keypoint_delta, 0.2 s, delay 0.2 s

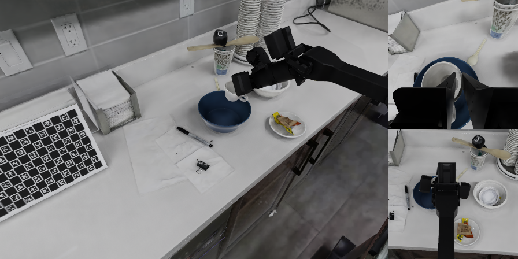R 146 470 627, -59 65 48, 75 22 62, 7. Camera 605, 1 74 68, 100 -1 0

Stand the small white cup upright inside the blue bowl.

R471531494518518497508514487
